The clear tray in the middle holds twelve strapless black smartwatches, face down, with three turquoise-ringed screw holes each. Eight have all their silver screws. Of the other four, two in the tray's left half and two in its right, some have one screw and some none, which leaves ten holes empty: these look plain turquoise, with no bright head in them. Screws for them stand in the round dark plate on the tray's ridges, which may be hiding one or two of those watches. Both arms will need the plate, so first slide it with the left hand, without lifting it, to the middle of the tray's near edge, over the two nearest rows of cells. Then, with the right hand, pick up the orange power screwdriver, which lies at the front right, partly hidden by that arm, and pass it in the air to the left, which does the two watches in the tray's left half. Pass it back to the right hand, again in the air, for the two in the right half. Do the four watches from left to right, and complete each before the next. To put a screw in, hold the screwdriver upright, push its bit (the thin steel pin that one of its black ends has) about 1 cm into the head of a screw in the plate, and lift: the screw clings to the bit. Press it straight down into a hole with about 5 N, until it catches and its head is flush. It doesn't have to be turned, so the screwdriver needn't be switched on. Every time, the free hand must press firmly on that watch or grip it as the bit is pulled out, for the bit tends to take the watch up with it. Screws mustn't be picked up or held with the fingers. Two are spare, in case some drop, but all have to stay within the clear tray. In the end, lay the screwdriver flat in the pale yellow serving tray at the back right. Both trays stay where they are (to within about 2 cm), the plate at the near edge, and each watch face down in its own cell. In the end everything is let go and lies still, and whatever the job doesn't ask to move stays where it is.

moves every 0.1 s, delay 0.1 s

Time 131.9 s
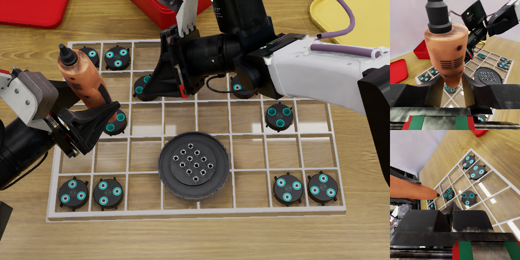C565 R475660345409540513536556575000 L467642331571497571571502429045

L500498499
L500497500
L500497500
L500497500
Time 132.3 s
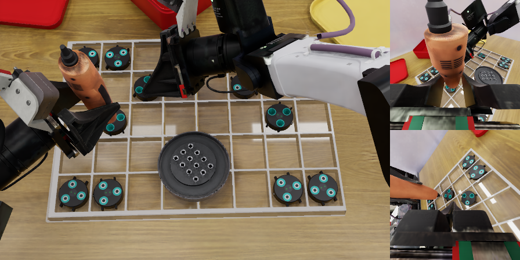C565 R475660345409540513536556575000 L466642331571497570571503429045

L500498500
hold
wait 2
R513502492499495496500 L502502499498496499490
R525505484498491493500 L505504497495492499490
